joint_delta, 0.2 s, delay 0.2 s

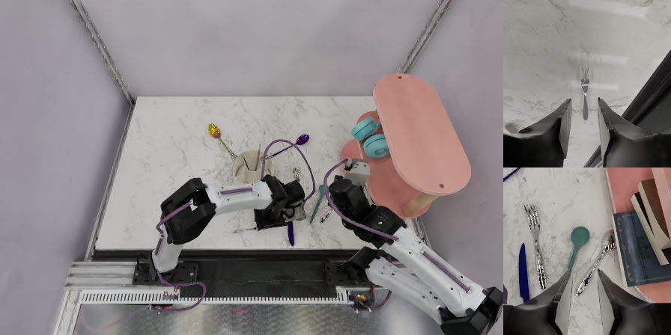R joints 39 43 38 -41 39 32, 219 -243 172, 83 -13 -54, -16 -99 -1, 28. L joints -64 116 83 -56 0 16, 159 2 39, -1 -1 -100, -98 -17 1, 27. Camera -144 24 956, 50 1 -87, 0 -100 -1

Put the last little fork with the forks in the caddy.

R495498505494500503501 L499504499501494503501
